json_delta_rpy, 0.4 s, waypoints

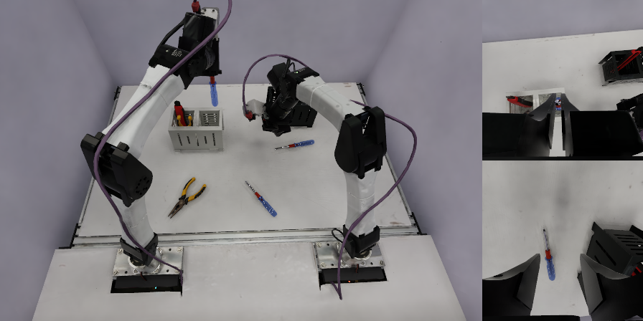R 421 -110 128, 11 32 -94, 98 13 16, 55. L 473 105 353, 86 -12 -49, -12 -99 3, 6. Camera -172 47 858, 53 -3 -85, -3 -100 2

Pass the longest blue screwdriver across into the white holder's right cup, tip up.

{"right": {"position": {"x": -9.8, "y": -35.2, "z": -39.5}, "rotation": {"roll": -17.3, "pitch": 6.6, "yaw": 0.7}}, "left": {"position": {"x": 1.8, "y": 8.7, "z": -22.7}, "rotation": {"roll": 2.3, "pitch": 0.2, "yaw": 6.1}, "grip": 0.00}}
